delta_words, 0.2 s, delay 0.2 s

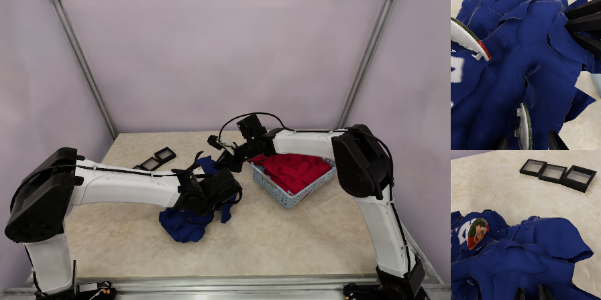R -40 543 551, -81 58 9, 16 7 98, 11. L -52 563 435, 7 73 68, 90 -34 27, 34. Camera 662, -1 65 76, 100 2 0

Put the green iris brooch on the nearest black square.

R right 0 close 11 L left 5 down 6 away 4 tipleft 1 close 1
